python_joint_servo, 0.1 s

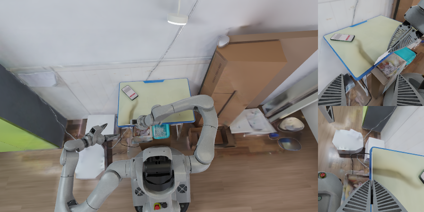R joints 44 -24 -93 -128 101 -61 -30, 374 163 98, 29 45 -84, 95 0 32, 1. L joints 116 41 -76 -144 -46 45 -55, 319 324 150, 55 -50 -67, -67 -74 0, 119. Camera -139 -15 1327, 47 -1 -88, -6 -100 -2
right.servo_j([0.763, -0.420, -1.618, -2.227, 1.754, -1.070, -0.531])
right.gripper.move(0.001)
left.servo_j([2.030, 0.716, -1.332, -2.506, -0.811, 0.794, -0.965])
left.gripper.move(0.119)

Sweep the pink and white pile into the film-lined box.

right.servo_j([0.773, -0.420, -1.614, -2.227, 1.770, -1.071, -0.534])
right.gripper.move(0.000)
